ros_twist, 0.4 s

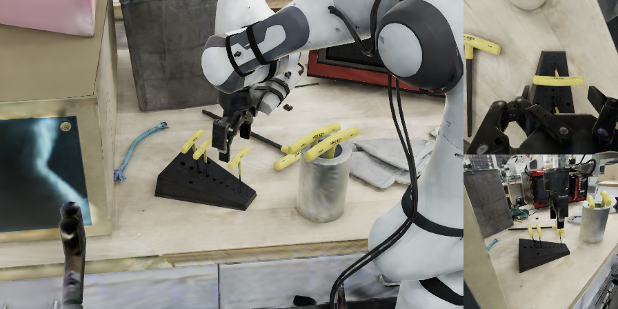R 423 269 123, -3 2 -100, -81 58 3, 87. Camera -706 421 996, 78 -10 -61, -13 -99 0

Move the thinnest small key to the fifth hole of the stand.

twist: {linear: {x: -0.006, y: -0.010, z: -0.002}, angular: {x: 0.00, y: 0.02, z: 0.01}}
gripper: {position: 0.088}
